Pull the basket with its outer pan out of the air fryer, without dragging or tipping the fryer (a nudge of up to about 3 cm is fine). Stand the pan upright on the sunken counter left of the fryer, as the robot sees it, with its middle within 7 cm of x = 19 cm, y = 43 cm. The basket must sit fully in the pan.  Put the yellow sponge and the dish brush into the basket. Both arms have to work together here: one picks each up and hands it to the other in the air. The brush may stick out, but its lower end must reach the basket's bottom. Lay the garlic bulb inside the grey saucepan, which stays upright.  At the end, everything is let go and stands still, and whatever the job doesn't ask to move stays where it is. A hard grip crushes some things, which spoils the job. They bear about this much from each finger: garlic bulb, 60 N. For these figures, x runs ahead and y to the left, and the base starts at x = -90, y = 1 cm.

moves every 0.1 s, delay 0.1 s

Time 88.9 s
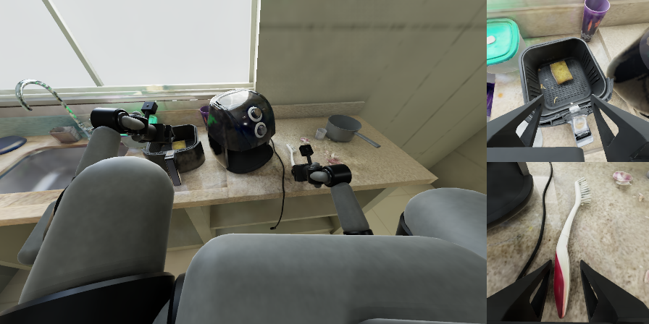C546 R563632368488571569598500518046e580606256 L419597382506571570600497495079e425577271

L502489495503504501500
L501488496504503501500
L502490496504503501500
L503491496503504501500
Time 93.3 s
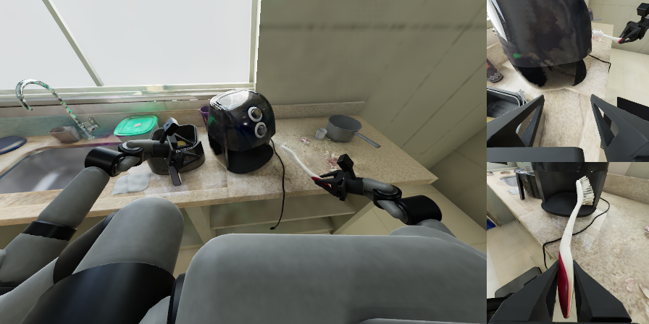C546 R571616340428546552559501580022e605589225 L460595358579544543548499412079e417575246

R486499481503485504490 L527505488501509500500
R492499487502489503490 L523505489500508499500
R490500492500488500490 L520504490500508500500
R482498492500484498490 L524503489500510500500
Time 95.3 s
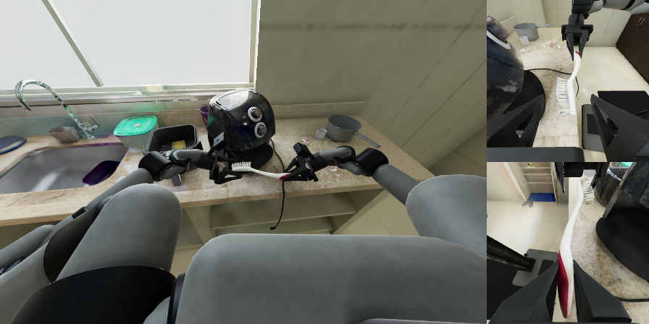C546 R538608339418556489487500599022e616573261 L500599342591541511512500401079e417573254

L503506504e498495506
L503506504
L503506505
L504506505
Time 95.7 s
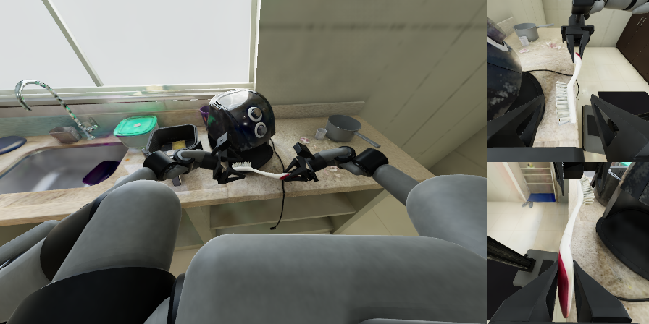C546 R538608339418556489487501599022e616573261 L503600342590541511512500401079e417573256

Re503494501 L502505504
Re503494501 L498505504
R501500502 L497505504e498496503
R501499502 L497505503e498496503
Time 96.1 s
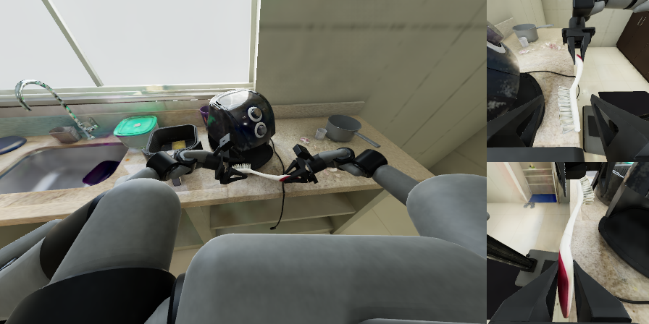C546 R538609338418556488487502599022e617572261 L504600343591541512513500401079e417573257

L497504503
L498503503
L498503502
L499502501
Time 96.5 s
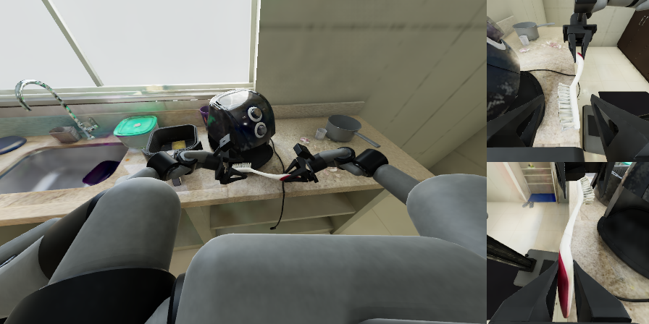C546 R539609338418556489487501599022e617572261 L504601343590541512514500401079e417573257

L499502501
hold
hold
hold
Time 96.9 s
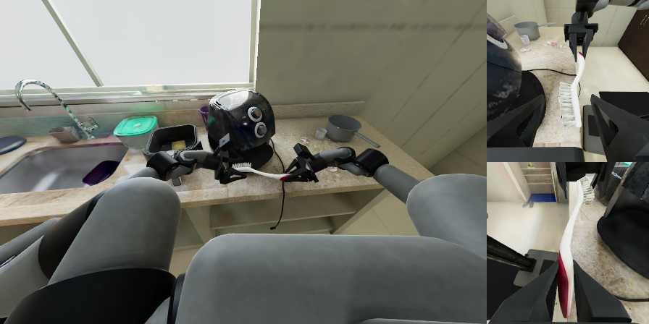C546 R539609338418556489487501599022e617572261 L503601344590541513514500401079e417573257

hold
L500501500500500500460
L500501499500500500460
L501501500500500500460
L501501500500500500460
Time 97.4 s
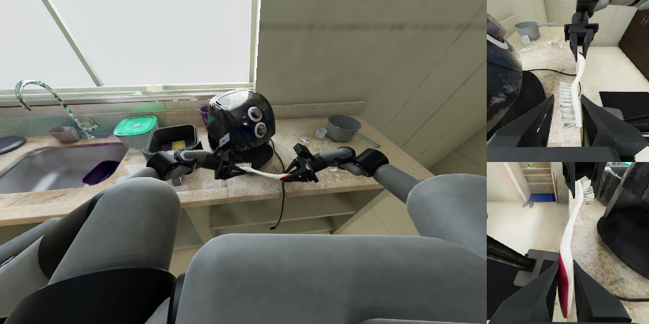C546 R539609339418556489488501599022e617572261 L503601344590541513514500401030e417573257

L500501499500500500470
L500501499500500500471
L500500500500500500471
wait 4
R499501500500500501540
R500501500500500501540
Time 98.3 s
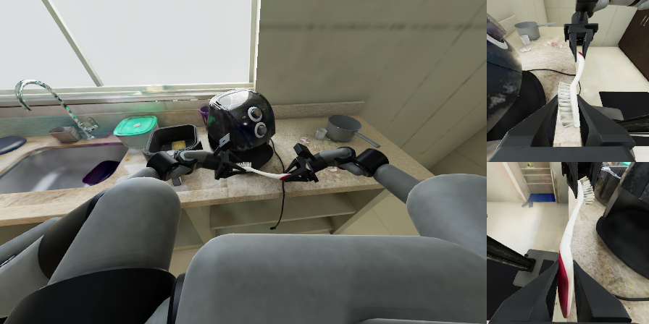C546 R539609339418556489487501599028e617572261 L503601344590541513514500401030e417573257

R500501500500500500540
R501502500500500500520
R501502500500500500506
hold
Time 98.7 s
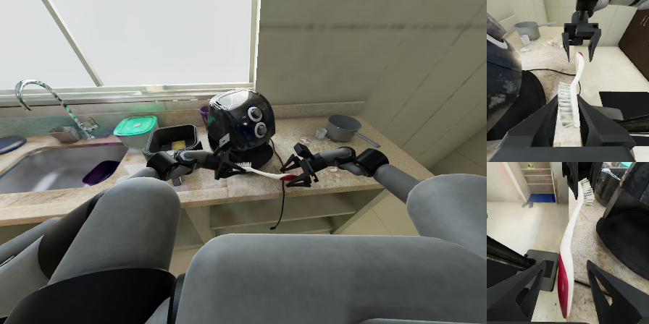C546 R539609339418555489487501599068e617571261 L503601344590541513514500401030e417572257

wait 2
R508496501 L486499498
R515491503 L471497496
R517491504 L472501493
R514495506500502499500 L474506488498500500490
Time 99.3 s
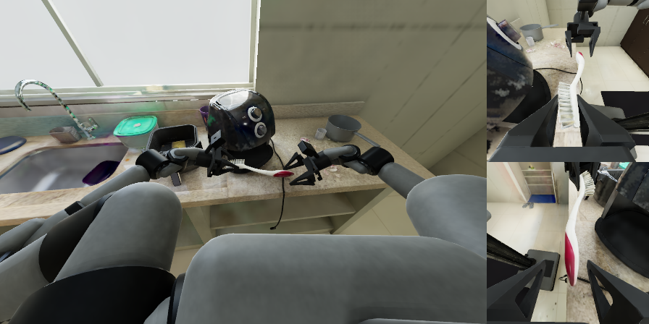C546 R543606340417555489487500599068e618570261 L495598344590542515515502401030e414568253

R513498508500503498500 L468505488498497499490
R514499511500504498500 L465506488498496500490e495494474
R510499508500503499500 L480510488496498500490e499499482
R507501509499505498500 L480511487496498500490
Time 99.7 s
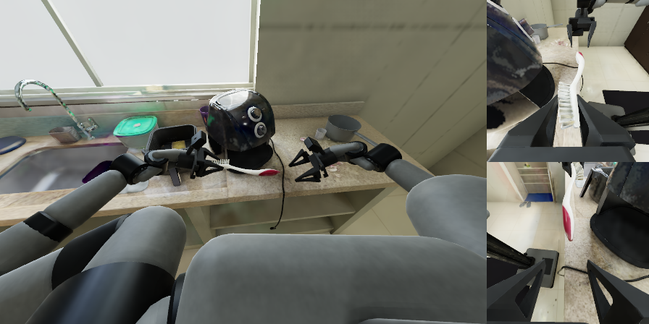C546 R547605343418556492491500600068e619568261 L482598341589541520521501402030e413566245

R506504512499507498500 L471504488498496499490
R507505516501509497500 L465502490499493498490
R505503513501507498500 L477509491497495498490
R504503513501506498500 L477506492498496499490
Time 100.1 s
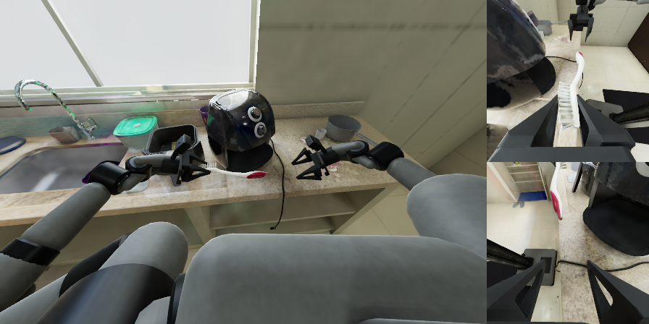C546 R550607346419559499500502600068e619568261 L471598338588540525527500404030e416571235

R505505517501508497500 L470500492499495500490
R506507519500509497500 L462500492499493500490
R504504513500506499500 L476506492498495499490e514518485
R504503513501507498500 L477504493498494500490e515519487
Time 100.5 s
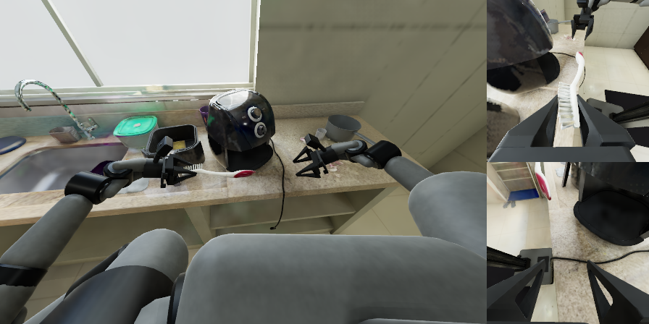C546 R552609352421562505509502600068e618569263 L460598335586541531534500406030e419576229

R505504515501508497500 L470497494500493500490
R505505517501509497500 L464494495501492501490
R503503513501506498500 L475500496499494500490
R503503511501506498500 L476501495498493499490e513514495
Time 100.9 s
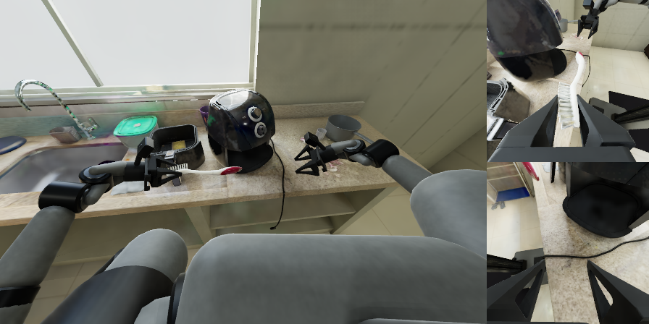C546 R554611357425564513518502598068e617570264 L448595334582541540544501410030e424581224

R504504512501508498500 L470496496498491500490e515516496
R505505513501509498500 L464491498500488501490
R502503508501506498500 L476494500500493501490
R501502506500506499500 L477497503499492500490
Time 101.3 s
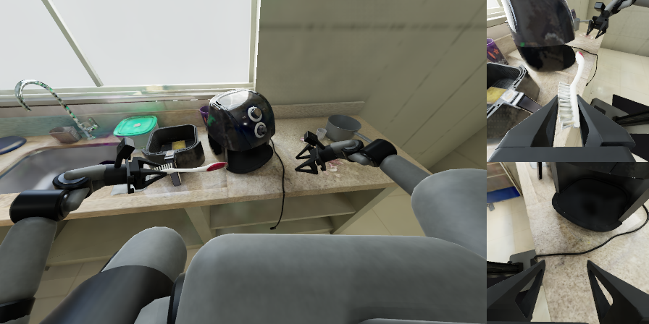C546 R556612360428566520528501596068e617571264 L437592333576542550554500416030e428584223

R501501506500508499500 L470497506498489500490
R500501505501509500500 L463494508499487501490e505508508
R500500504500511500500 L467495512499484502490e506510509
R502502504499514500500 L472496515499482501490
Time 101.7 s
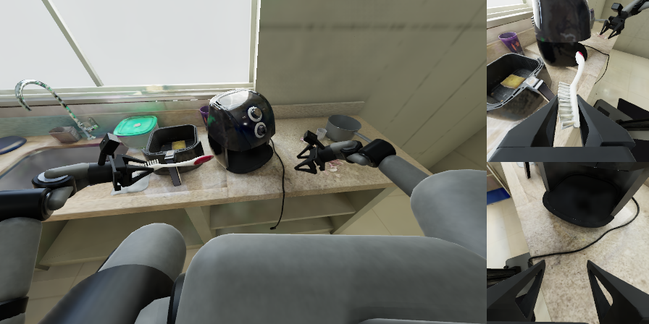C546 R557613362432568529540501592068e616572263 L425591336566543561568498427030e428585225

R500501504500514500500 L472497519498481502490
R500501503500514500500e498507496 L475497521498482503490
R500501502500513500500e498507496 L478497524498482503490
R502500502500513499500 L481499525498482502490
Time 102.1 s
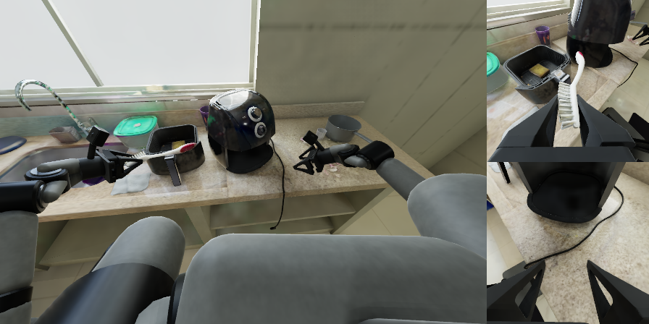C546 R558614363439568541557502582068e615576261 L413590344545547576586498450030e428587229

R502500502500514499500 L486500525498482502490
R499501501500514500500 L489499524498482502490
R500501501500513500500 L498500524496483502490
R500500501500513500500 L502500525494483502490
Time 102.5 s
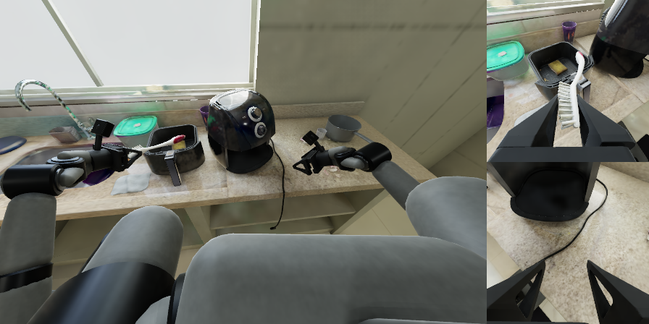C546 R559614364450570551572501569068e611581260 L408591354523552583597498475030e428588238

R501499501500514500500 L513500527492484502490
R500499501500514500500e487516500 L518500527492485501490
R501500501500514500500e487515501 L524499527493485501490
R501499501500513499500 L524500526492484501490
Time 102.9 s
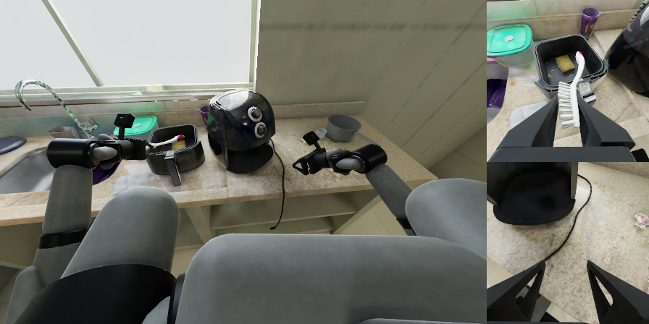C546 R561614365462570560585500553068e605588260 L414594364502564577600498499030e432591255

R499500500500513500500 L523502523493485501490
R499500500500513501500 L517502522494486501490
R499501500499513501500 L513510520494491499490
R500500501499514500500 L516513521496497498490
